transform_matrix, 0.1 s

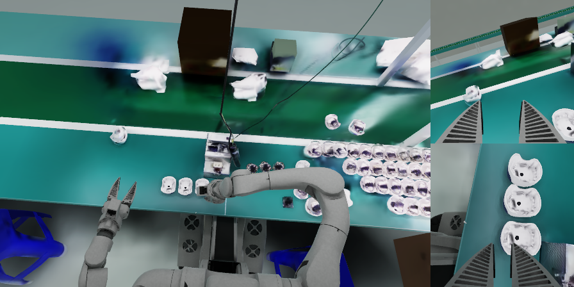R 378 101 84, 16 33 -93, 97 12 21, 26. L 368 450 202, 93 -1 -36, -11 -96 -26, 62. Camera 35 57 1306, 45 2 -89, 7 -100 2
right matrix: -0.174 0.972 0.159 0.378 0.939 0.115 0.325 0.101 0.298 0.206 -0.932 0.084; gripper: 0.026
left matrix: 0.344 -0.109 0.933 0.368 -0.281 -0.960 -0.009 0.450 0.896 -0.259 -0.360 0.202; gripper: 0.062

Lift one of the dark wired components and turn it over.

right matrix: -0.132 0.977 0.169 0.385 0.942 0.070 0.328 0.082 0.308 0.203 -0.929 0.084; gripper: 0.027
left matrix: 0.387 -0.173 0.906 0.370 -0.215 -0.972 -0.094 0.422 0.897 -0.159 -0.413 0.200; gripper: 0.063
